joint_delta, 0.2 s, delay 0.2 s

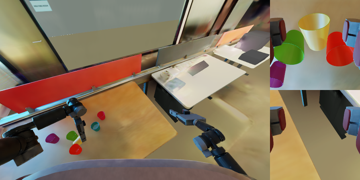R joints -108 92 -112 109 -27 -49 -156, 529 -399 205, 72 1 -69, 1 -100 -1, 105. L joints -119 -77 146 -59 -29 84 13, 355 478 100, -16 20 -97, -80 -60 0, 106. Torso joints 283. Base. Camera 78 2 972, 69 0 -73, 0 -100 0

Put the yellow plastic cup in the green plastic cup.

L509491500545508462513500 B500500500
